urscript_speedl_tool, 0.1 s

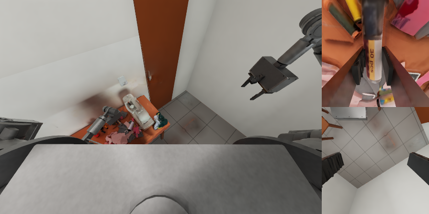R 525 405 365, 1 100 -1, 0 1 100, 96. L -494 991 412, 0 100 0, 64 0 77, 22. Base. Camera 1038, 0 85 53, 100 0 0

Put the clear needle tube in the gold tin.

speedl(in_tool([0.000, 0.000, 0.000, 0.00, 0.00, 0.00]), a=5) # right
rq_move(0) # right
speedl(in_tool([-0.011, -0.098, -0.228, -0.01, 0.01, 0.16]), a=5) # left
rq_move(215) # left
set_base([0.000, 0.000, 0.00])
